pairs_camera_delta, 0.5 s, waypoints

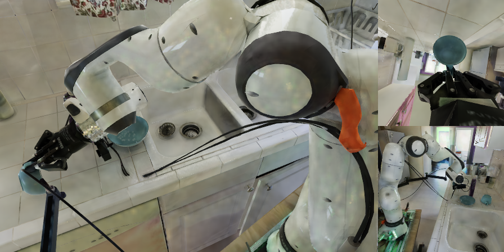R -414 106 630, -82 57 -7, 53 71 -46, 10. Camera 659, 0 -70 -71

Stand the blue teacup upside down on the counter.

position x=-69 y=+40 z=-15 rotation rx=-15.7 ry=-1.8 rz=+7.9 grip=-10
